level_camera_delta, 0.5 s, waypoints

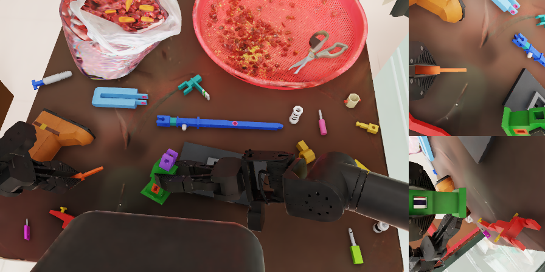R -87 697 259, -93 32 17, -33 -56 -76, 34. L -307 748 268, 46 86 21, 42 0 -91, 13. Camera 819, 0 89 45, 100 0 0

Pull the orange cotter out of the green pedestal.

R501503499509493502488 L498537501500500501487
